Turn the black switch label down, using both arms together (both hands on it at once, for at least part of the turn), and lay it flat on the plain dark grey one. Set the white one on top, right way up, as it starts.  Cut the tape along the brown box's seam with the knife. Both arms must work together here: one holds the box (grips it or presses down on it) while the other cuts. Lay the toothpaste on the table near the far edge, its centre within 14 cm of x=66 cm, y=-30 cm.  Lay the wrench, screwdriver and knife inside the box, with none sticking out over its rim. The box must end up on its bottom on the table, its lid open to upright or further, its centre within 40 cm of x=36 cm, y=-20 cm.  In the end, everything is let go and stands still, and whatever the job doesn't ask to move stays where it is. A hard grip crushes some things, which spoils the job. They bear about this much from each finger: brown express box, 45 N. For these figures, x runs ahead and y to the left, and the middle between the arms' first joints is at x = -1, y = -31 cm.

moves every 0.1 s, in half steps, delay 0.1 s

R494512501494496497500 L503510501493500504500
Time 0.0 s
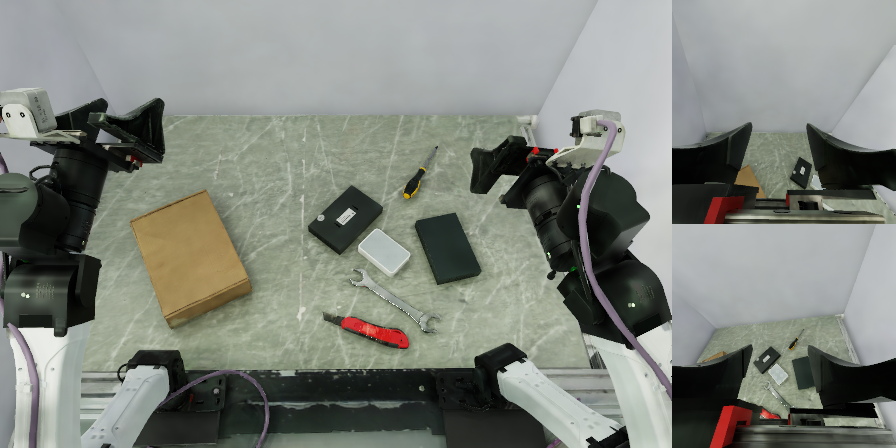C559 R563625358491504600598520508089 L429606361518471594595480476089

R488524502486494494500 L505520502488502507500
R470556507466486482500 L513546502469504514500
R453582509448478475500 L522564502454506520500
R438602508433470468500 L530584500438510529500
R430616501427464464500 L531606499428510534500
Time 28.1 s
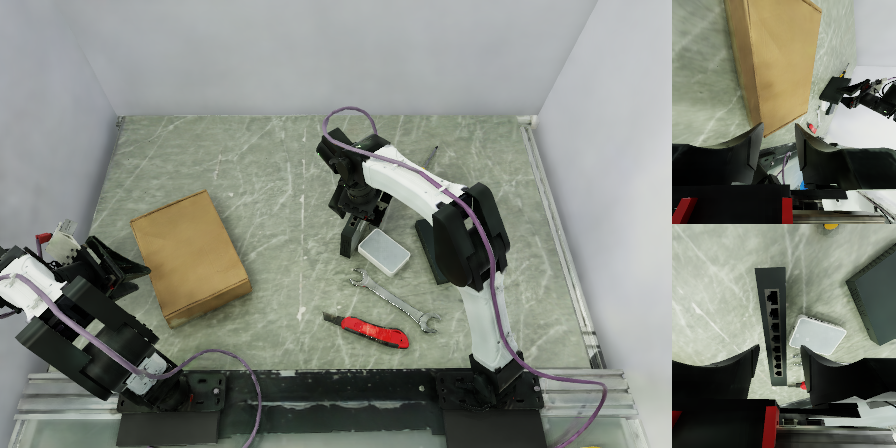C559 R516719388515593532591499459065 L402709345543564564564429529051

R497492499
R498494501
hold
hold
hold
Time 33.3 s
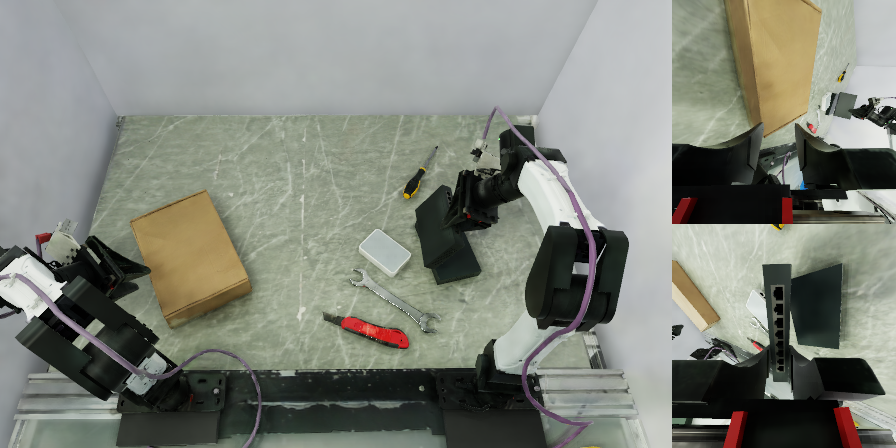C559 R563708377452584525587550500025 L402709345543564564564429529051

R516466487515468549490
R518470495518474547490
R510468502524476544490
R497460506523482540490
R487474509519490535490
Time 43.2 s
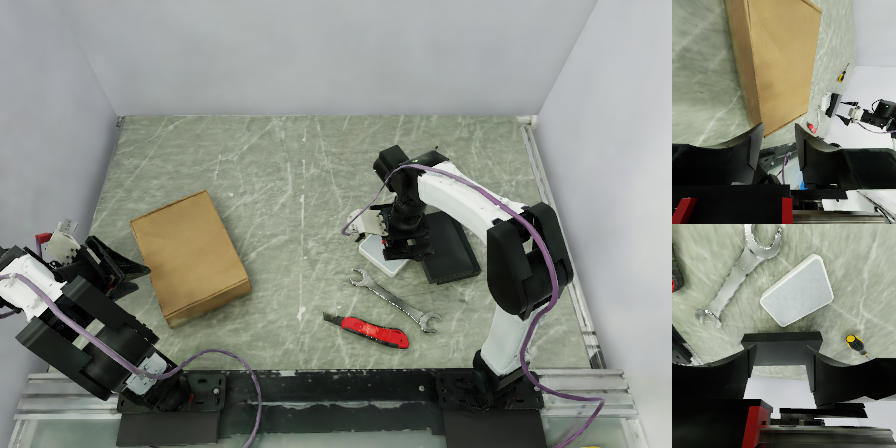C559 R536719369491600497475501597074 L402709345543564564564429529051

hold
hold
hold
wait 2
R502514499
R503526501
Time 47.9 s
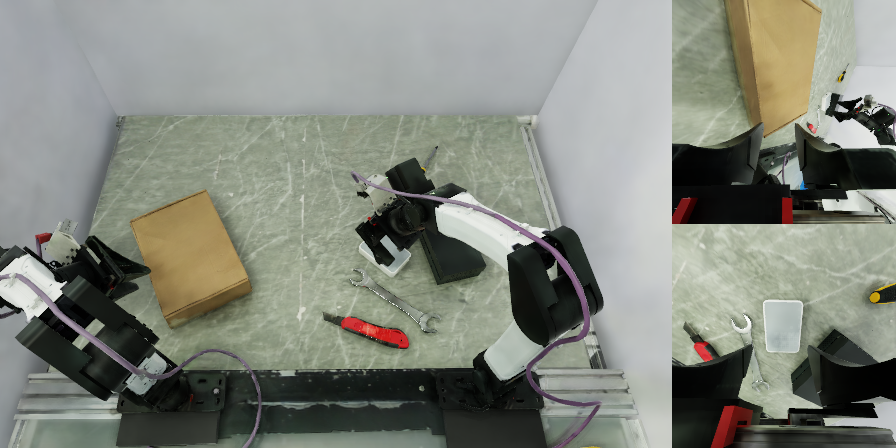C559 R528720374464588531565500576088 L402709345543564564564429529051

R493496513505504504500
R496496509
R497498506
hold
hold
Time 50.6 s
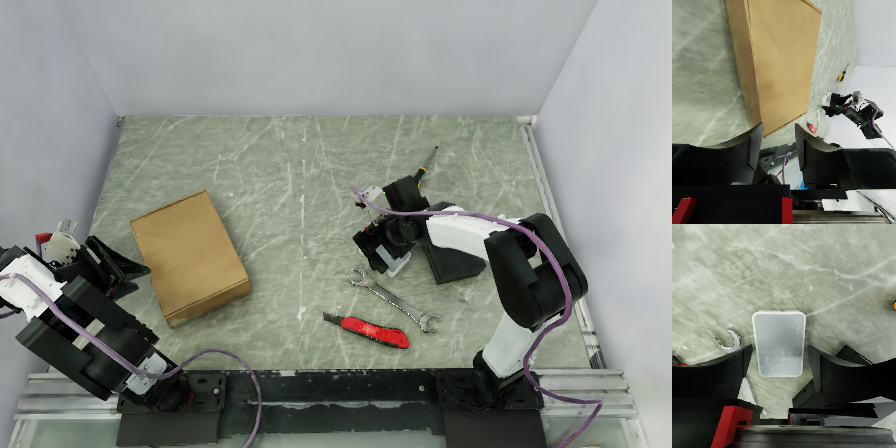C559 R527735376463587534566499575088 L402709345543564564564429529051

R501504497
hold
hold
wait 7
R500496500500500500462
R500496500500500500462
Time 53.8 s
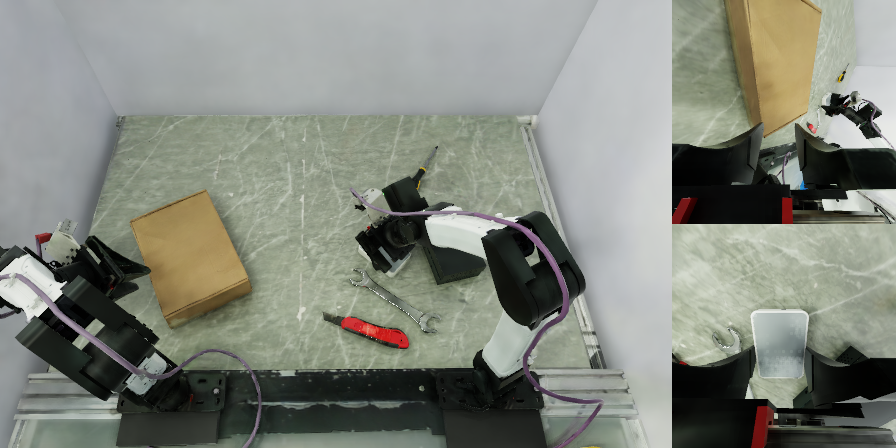C559 R526734376462587533565500576070 L402709345543564564564429529051

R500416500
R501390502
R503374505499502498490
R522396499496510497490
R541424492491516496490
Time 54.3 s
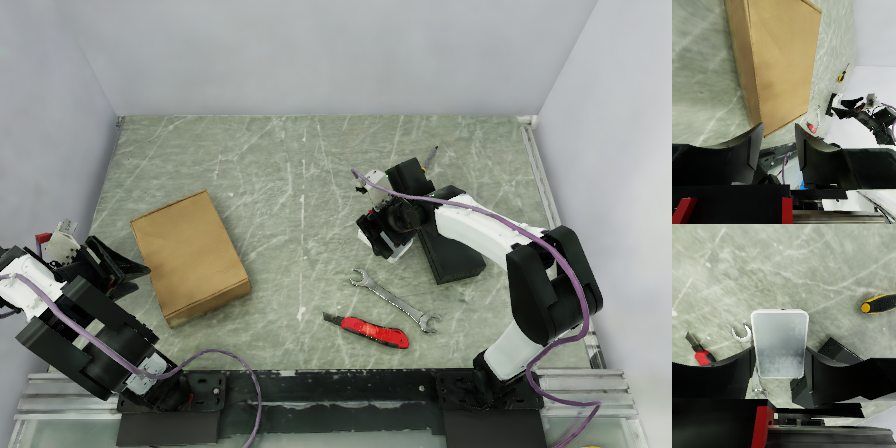C559 R525714378460584537565498576068 L402709345543564564564429529051

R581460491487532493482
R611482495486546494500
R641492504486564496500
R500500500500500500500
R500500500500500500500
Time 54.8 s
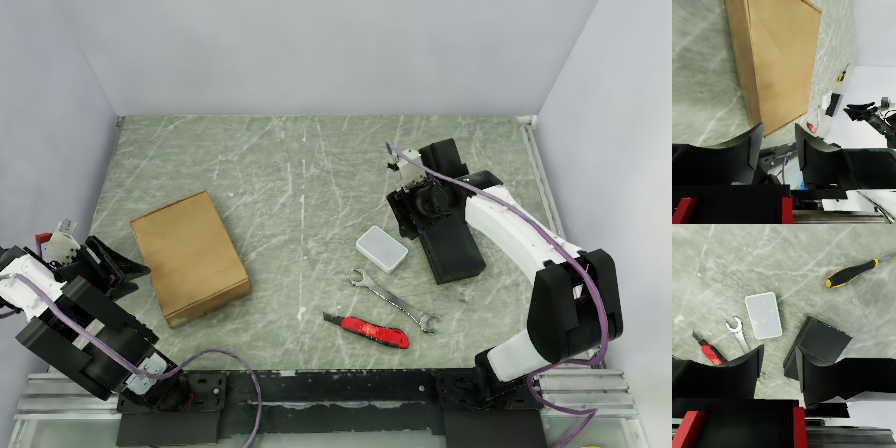C559 R544706381469583546582499557050 L402709345543564564564429529051

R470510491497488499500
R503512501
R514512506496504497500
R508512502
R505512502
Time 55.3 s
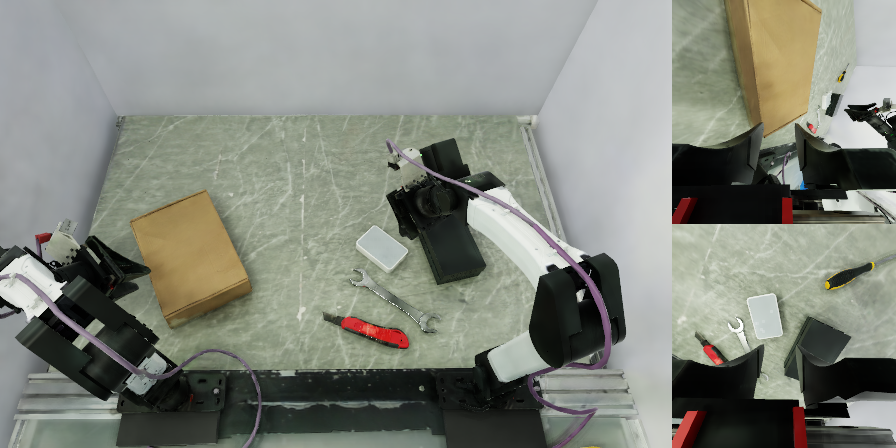C559 R538706379465583544578499563050 L402709345543564564564429529051

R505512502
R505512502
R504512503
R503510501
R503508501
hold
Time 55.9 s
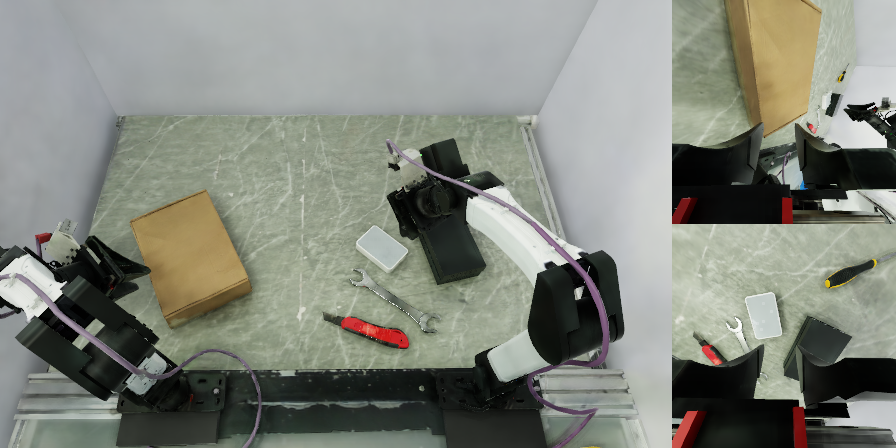C559 R539707379466584542578500563050 L402709345543564564564429529051

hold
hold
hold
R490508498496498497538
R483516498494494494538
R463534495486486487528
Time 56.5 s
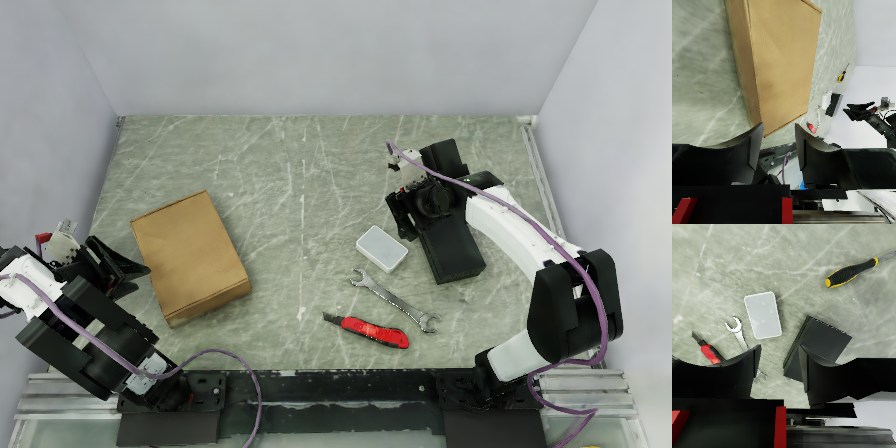C559 R539709379467585541578500563087 L402709345543564564564429529051

R447544494482480480500
R434550495481476476500
R434552492481476476500
R455552492485482481500
R472548495490488485500
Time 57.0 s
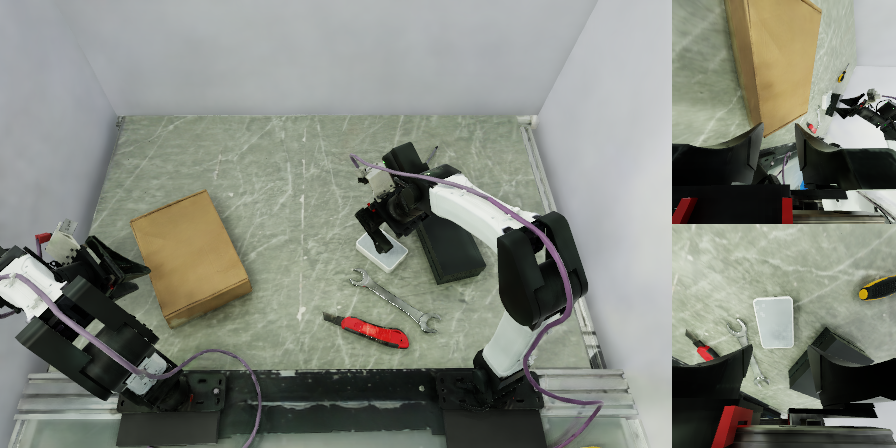C559 R527722378472593524568501573088 L402709345543564564564429529051

R488544495495494491500
R492538502
R492528502
R493530499
R496534493
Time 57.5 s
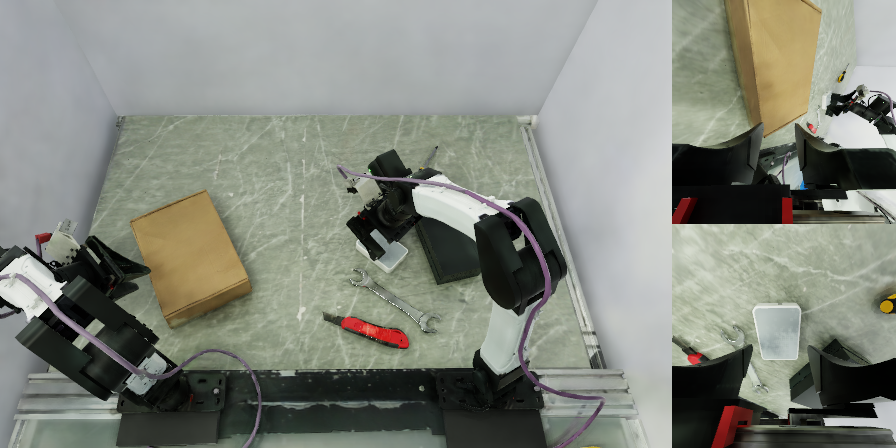C559 R526728379474594522567501574088 L402709345543564564564429529051

R498534492
R497532490
R497528490
R498528492
R497528490
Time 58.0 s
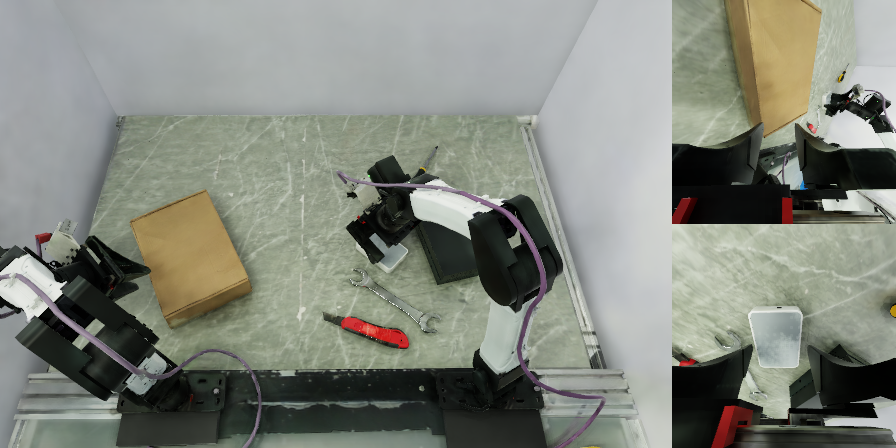C559 R526733379474594523567501574088 L402709345543564564564429529051

R499526489
R499520489
R499514489
R499510489
R500510487
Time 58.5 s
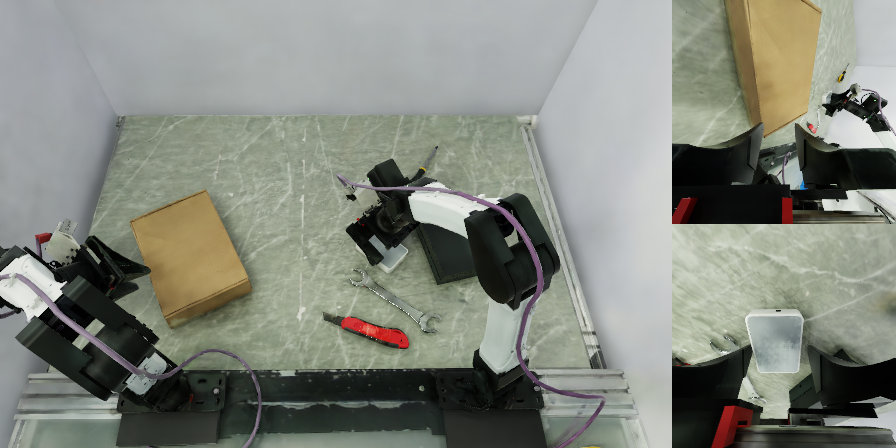C559 R526735379474594523567500574088 L402709345543564564564429529051

R500508487
R498506492
hold
hold
hold
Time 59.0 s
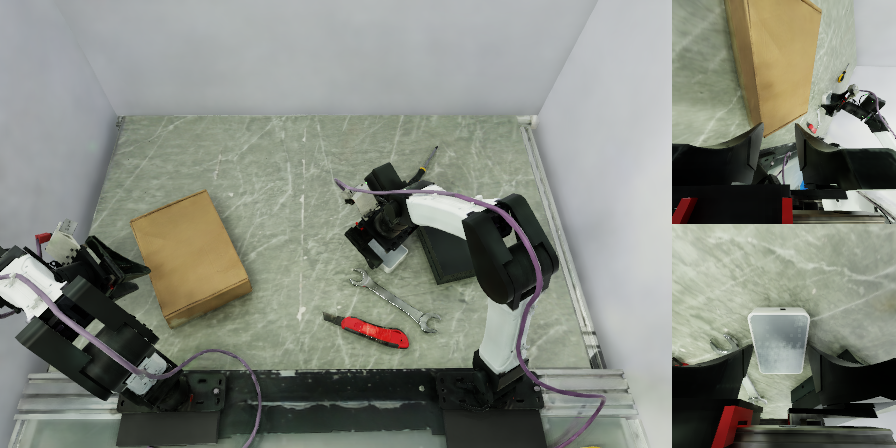C559 R526736378475594522566500575088 L402709345543564564564429529051

hold
hold
R500498500500500500460
R500498500500500500460
R500498500500500500460
R500498500500500500460
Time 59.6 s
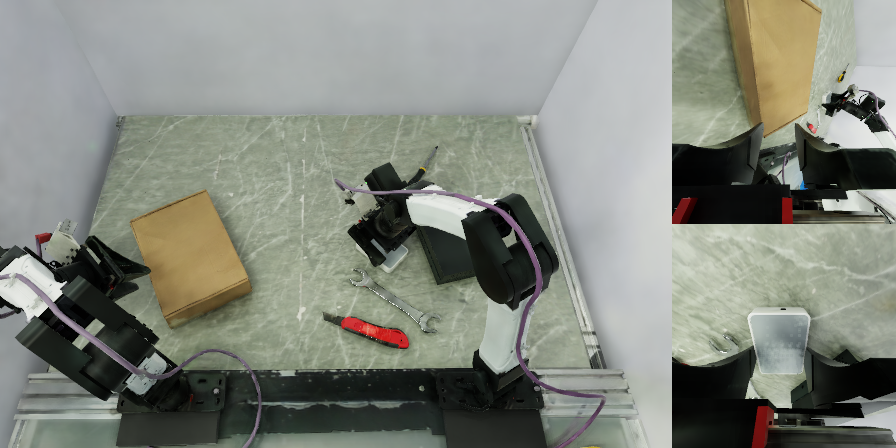C559 R526736378475594522566500575070 L402709345543564564564429529051

R500498500500500500460
R500498500500500500460
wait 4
R500486500
R500474500
R500440500
R500408500
R500374504
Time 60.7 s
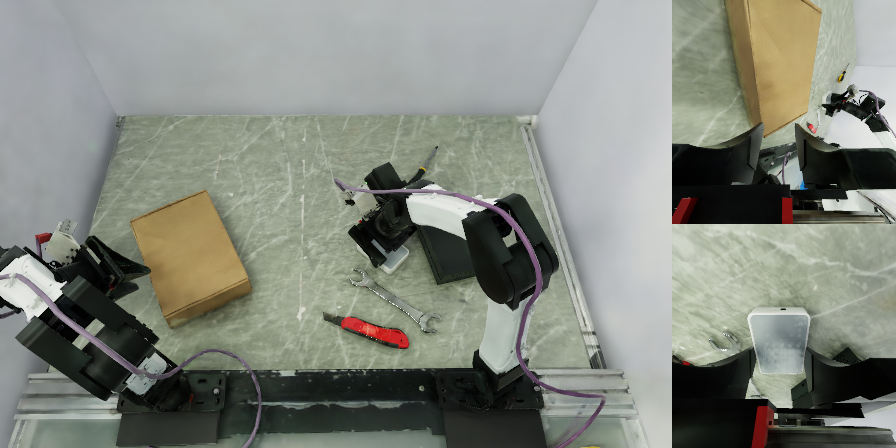C559 R526735377477596519566501575070 L402709345543564564564429529051

R498350510507502505490
R517362507507510505490
R537388501504516503490
R579426494500532500490
R611446500497546499490
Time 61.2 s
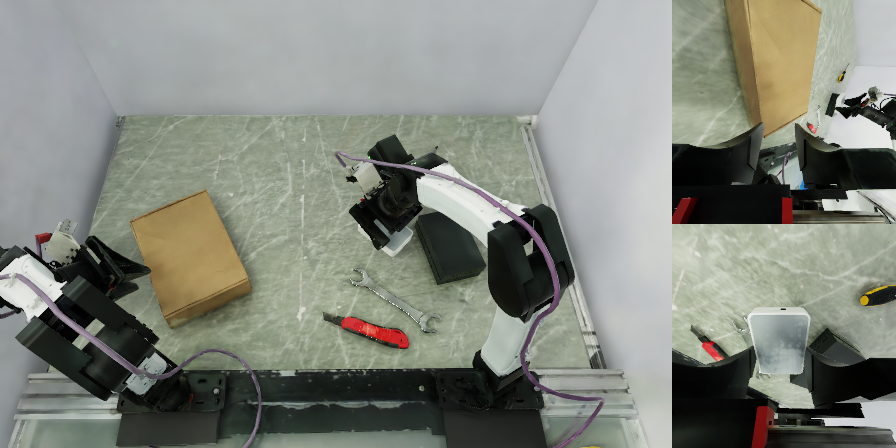C559 R530715378477595522570500571070 L402709345543564564564429529051

R645458509500564500490
R666470504502574499490
R654486495500570500490
R635494494500562500490
R590508495500544500490
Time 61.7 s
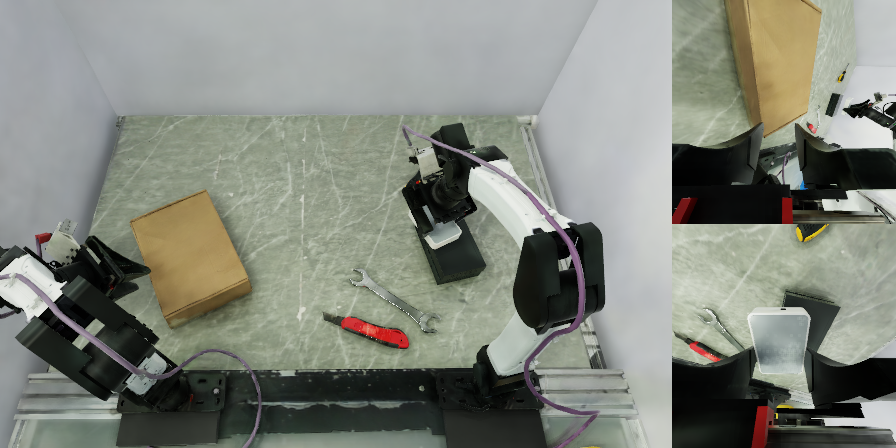C559 R558712380488595529592499540070 L402709345543564564564429529051

R560518497503532501490
R531532499503520501490
R516538505508512502490
R507534512510508502490
R506532515510508502490
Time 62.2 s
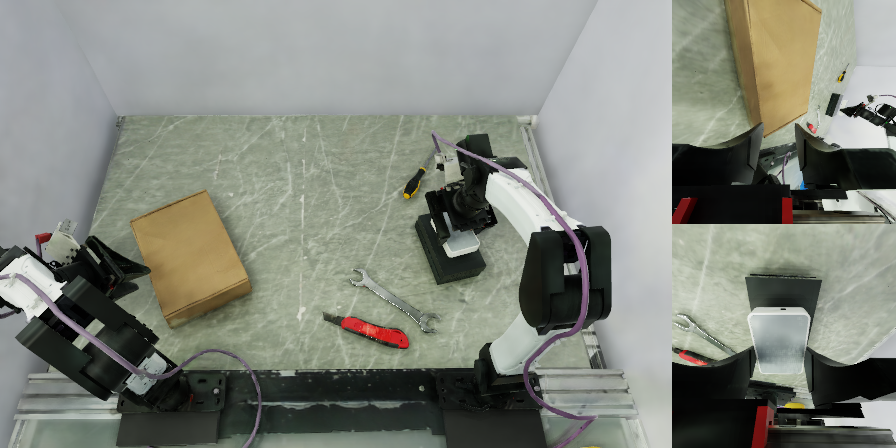C559 R565719378492596527595500531070 L402709345543564564564429529051

R506526520510508502490
R507526517508508502490
R508520514505508502490
R507512510505508502490
R507506510505508502490
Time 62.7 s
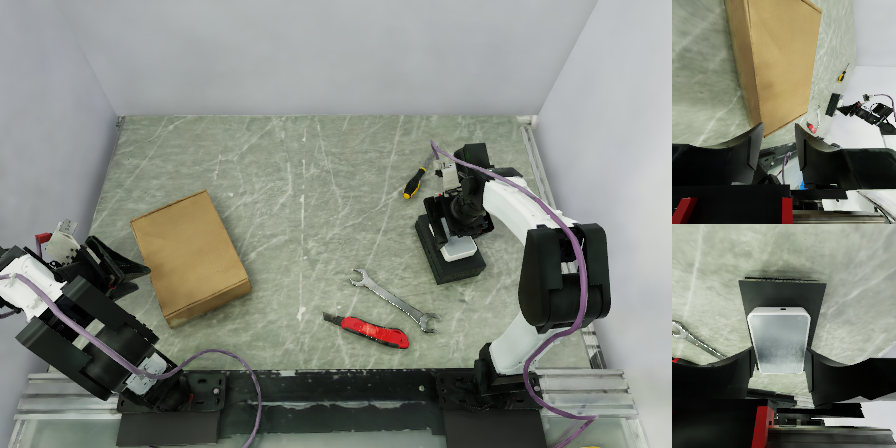C559 R565723379491595529595499530070 L402709345543564564564429529051

R506504508504508503490
R508502507503508501490
R507502505503508501490
R506502503503506501490
R504502503
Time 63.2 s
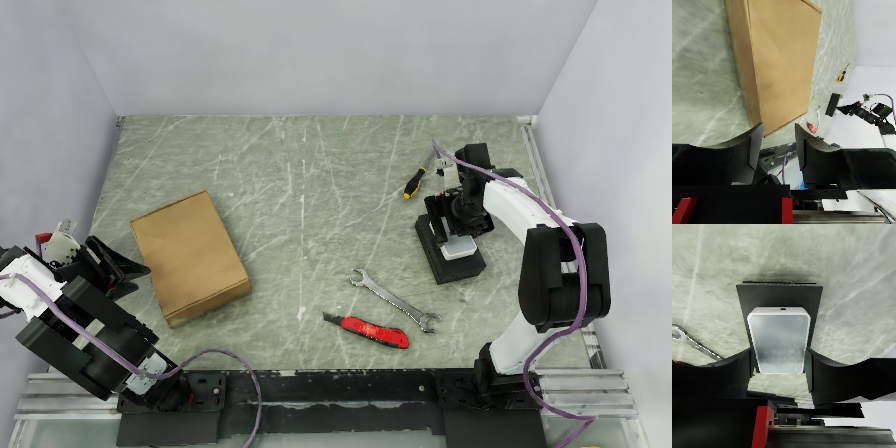C559 R566723380491595531596500528070 L402709345543564564564429529051

hold
hold
hold
hold
R503500501500500500516
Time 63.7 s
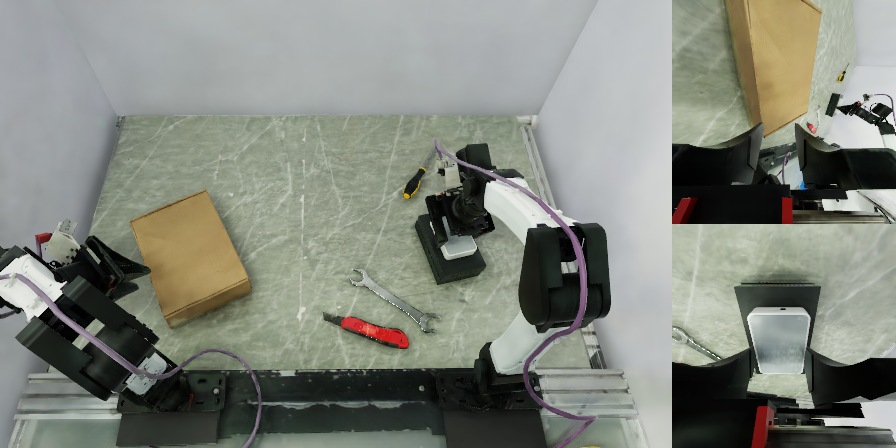C559 R566723380491595531596500527070 L402709345543564564564429529051

R502500499500500500516
R502500499500500500515
hold
hold
hold
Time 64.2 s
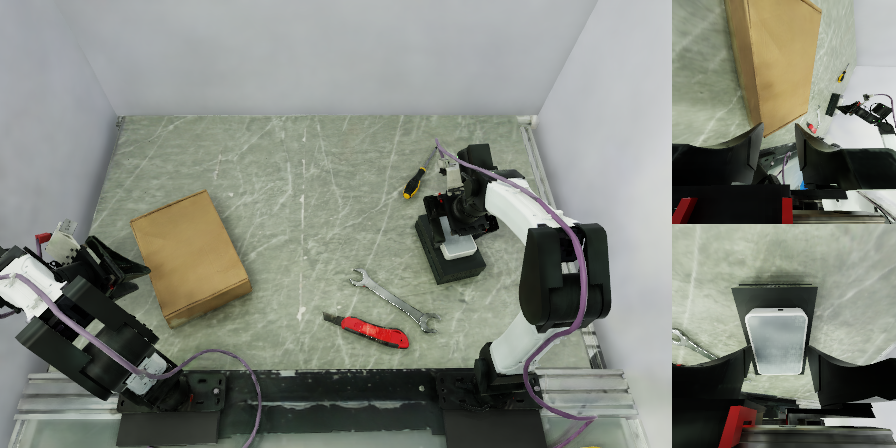C559 R567723380492595532596500526085 L402709345543564564564429529051

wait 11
R499486498
R499474498
R498446496
R497418504
R486414503507492501500
R475424495510484502500
R454458465507472501500
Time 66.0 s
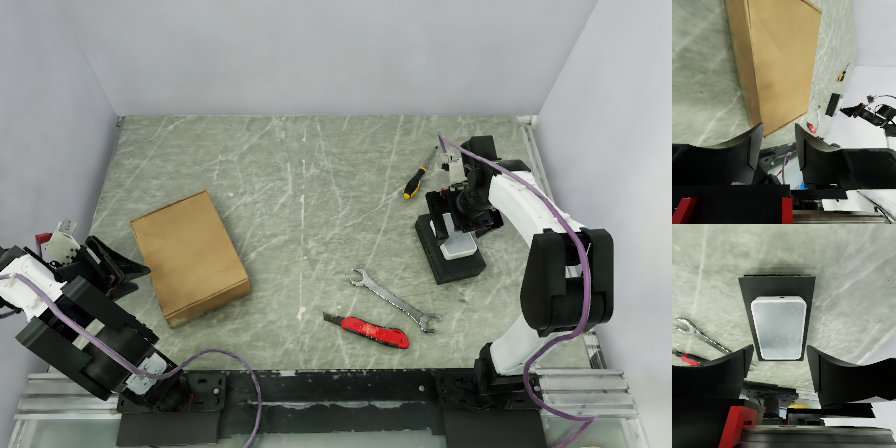C559 R566715377492595529596500527085 L402709345543564564564429529051

R437482445504462500500
R410504417504444500500
R393518389501432502500
R379524376502422504500
R372522376504420507500
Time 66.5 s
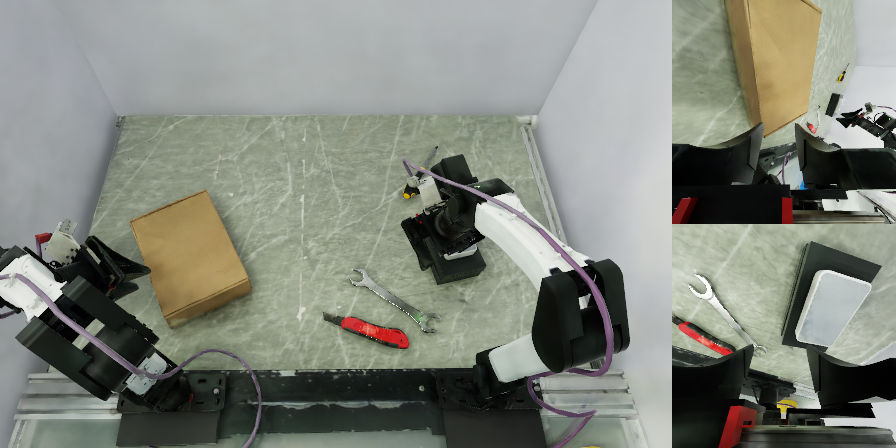C559 R549716359484596524581499558085 L402709345543564564564429529051

R368522376504420507500
R364522378505420509500
R374520392506430511471
R386520405504440512471
R411512436504462512479
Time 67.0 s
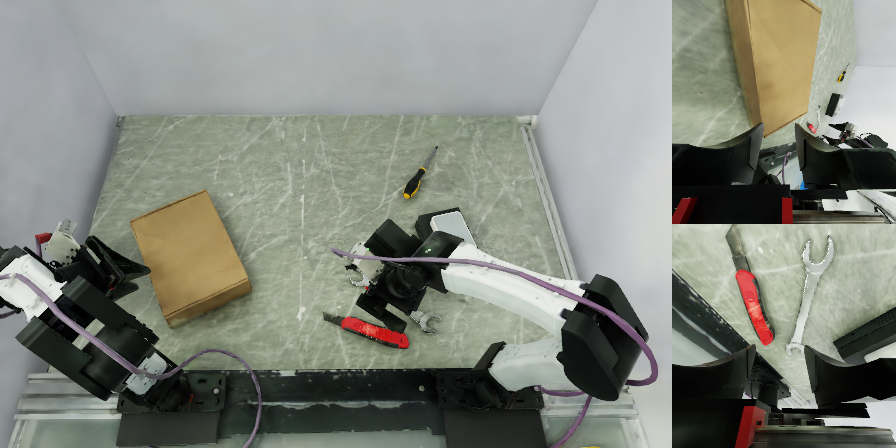C559 R525721332474596511538500592057 L402709345543564564564429529051

R431508460503476510500
R455508483502490508500
R469504496501498506500
R475502504502500508500
R478502505501500506500
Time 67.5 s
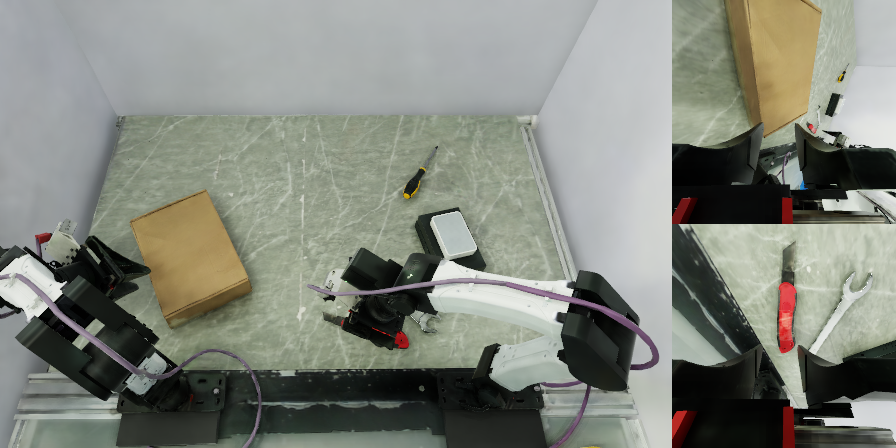C559 R518721326471595509528500596056 L402709345543564564564429529051

R480502504501500506500
R480502504
R481500503
R488500502
R491498500
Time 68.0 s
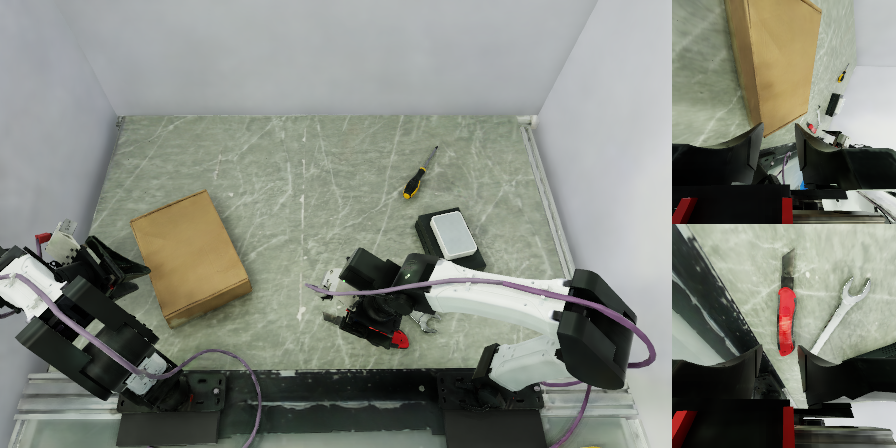C559 R517722326469595509528500596056 L402709345543564564564429529051

R494496501
R497496499
hold
hold
R498508501
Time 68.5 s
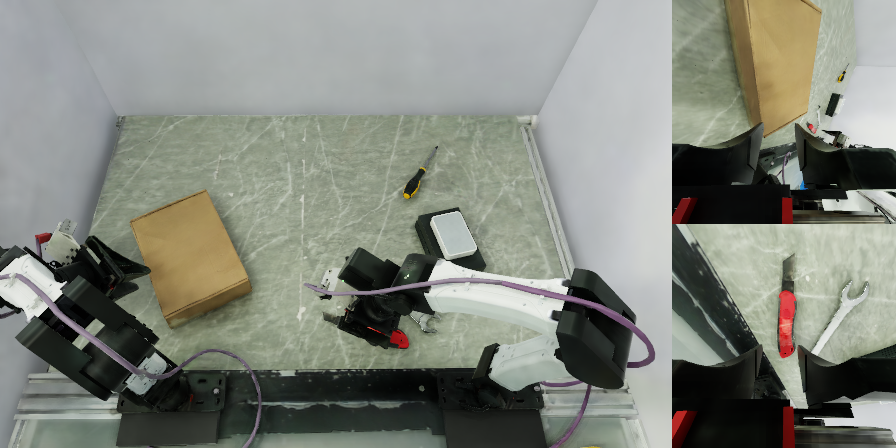C559 R516722326468594509528500596056 L402709345543564564564429529051

R497520504501500502500
R499538507
R504552507
R508554507
R505546509
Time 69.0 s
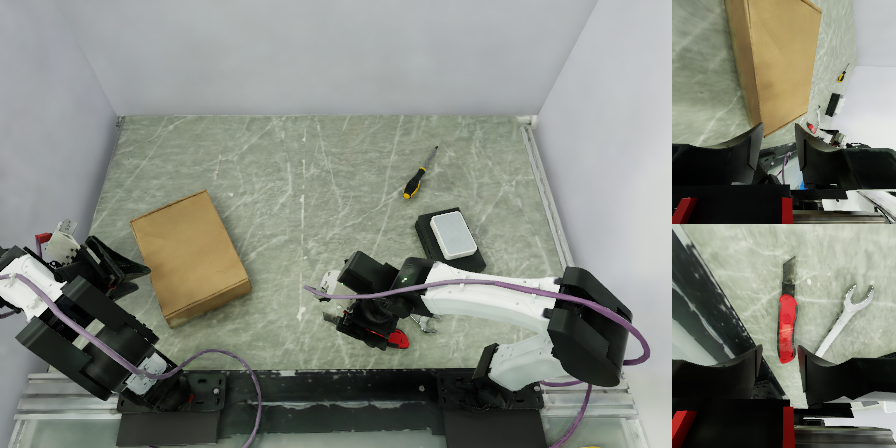C559 R516727326468594509528501596056 L402709345543564564564429529051

R502536508
R502534508
R506530508
R508530507
R508528507
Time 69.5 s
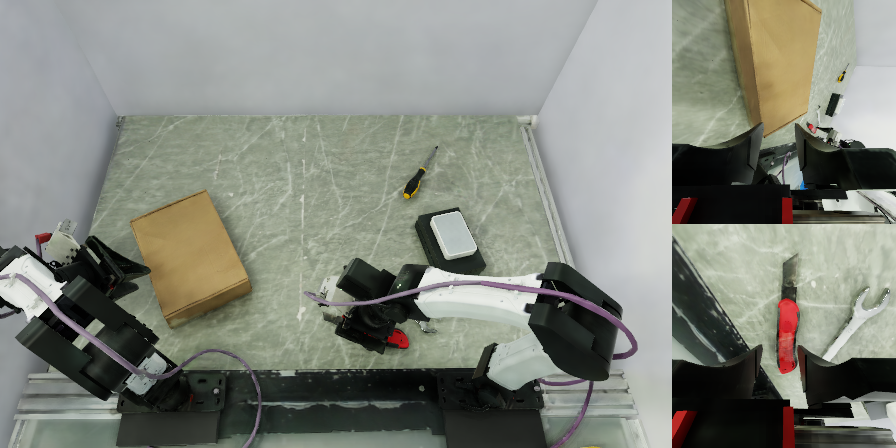C559 R515732327467594509528501596056 L402709345543564564564429529051

R510528506
R510526506
R512520505
R512516505
R512512505
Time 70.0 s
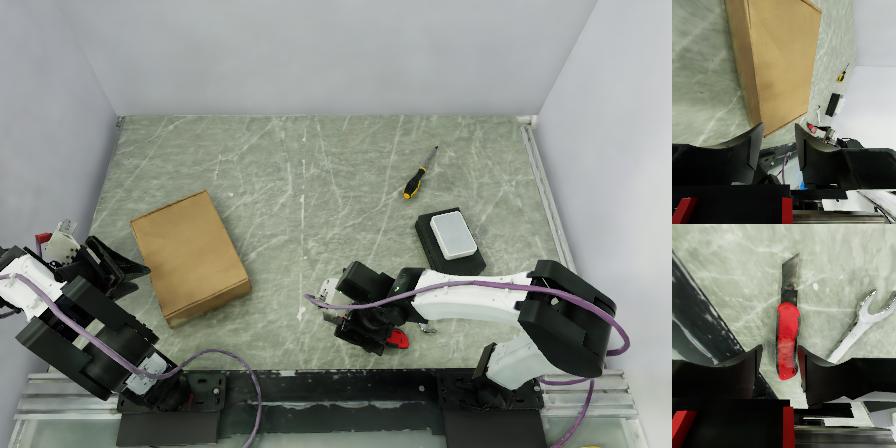C559 R514735327466594509528500596056 L402709345543564564564429529051

R514512504
R515512503
R517512502
R514510501
R509506500
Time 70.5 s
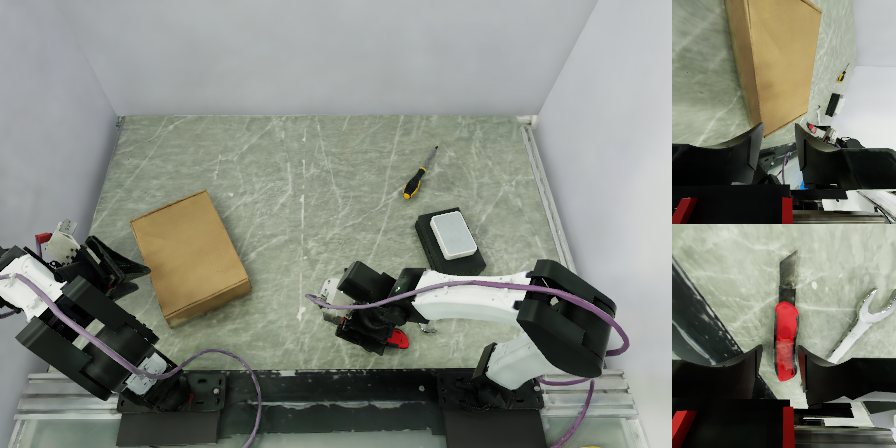C559 R516736327467594509528500596056 L402709345543564564564429529051

hold
hold
hold
hold
hold
R501500502500502500460
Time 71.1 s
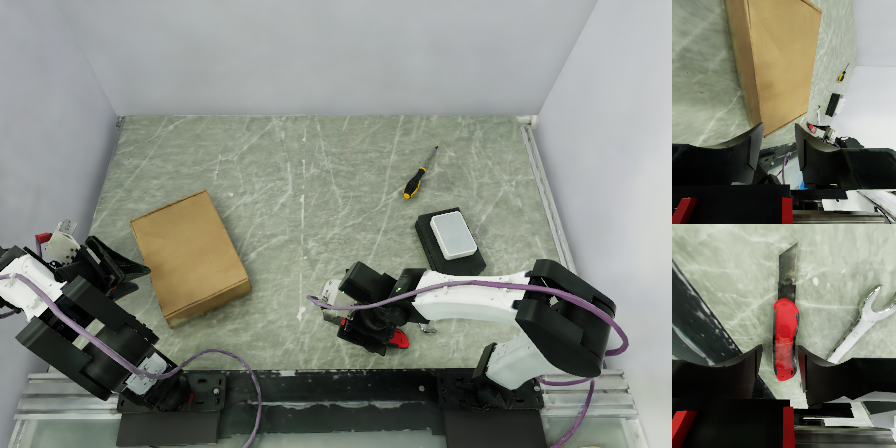C559 R516736327468594509528500596051 L402709345543564564564429529051

R501500502500502500460
R499498503500502500460
R500498500500502500465
R500498500500502500465
R500498500500502500465
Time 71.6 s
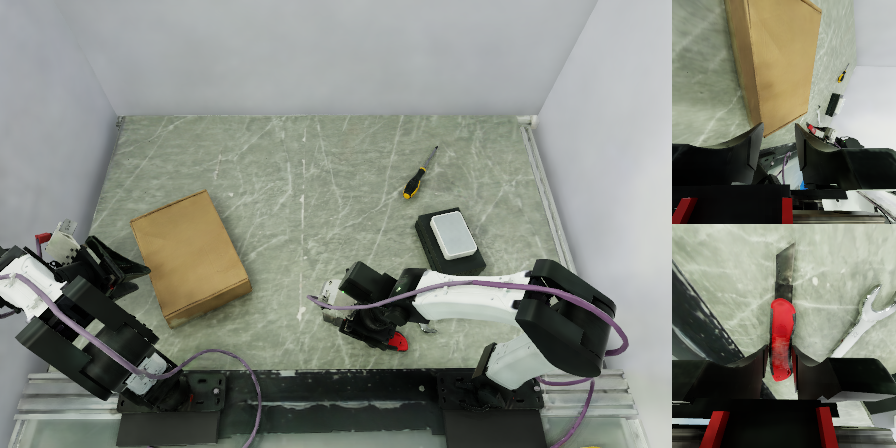C559 R516736327468594509528500596036 L402709345543564564564429529051

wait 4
R500486500
R500472500
R499444503
R498416505501498502490
R488414524505492504490
R489426540505484504490
R495458555503474501490
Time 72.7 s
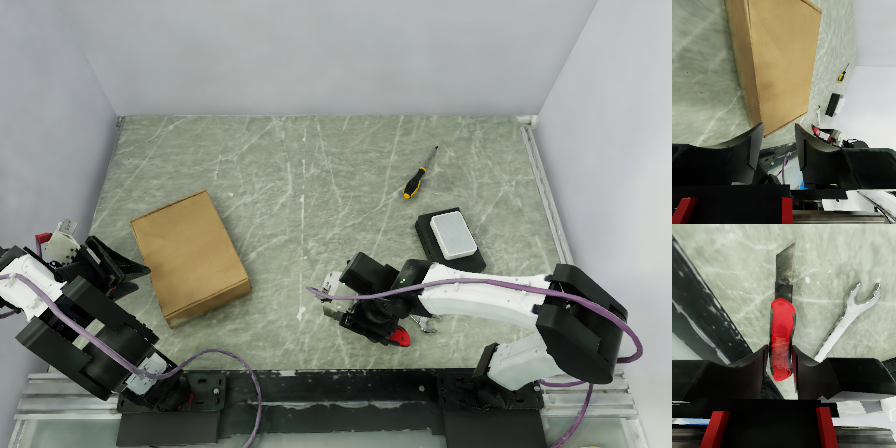C559 R516726331467594510528499596036 L402709345543564564564429529051

R499480562499464498490
R491490593499446498490
R484492622500430500490
R477490655502412504490
R475488670503400505490
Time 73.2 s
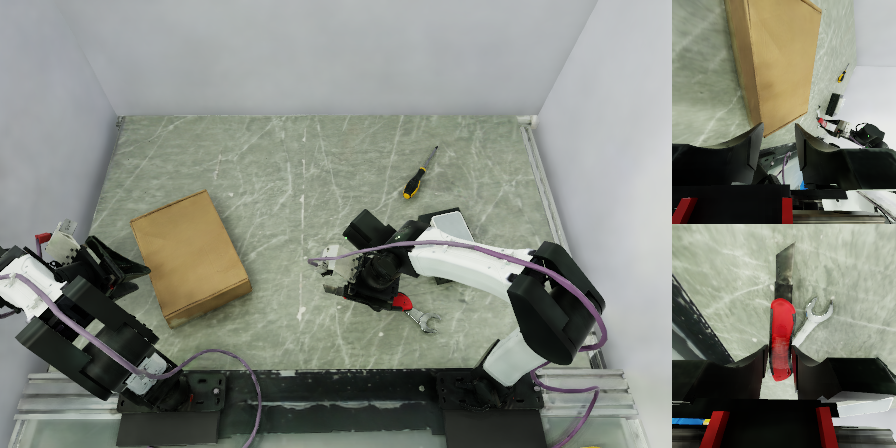C559 R516726353470595501503500600036 L402709345543564564564429529051

R477490669501394506490
R480490658500392504490
R485494624497404504490
R489496590495416503490
R493510538492438502490
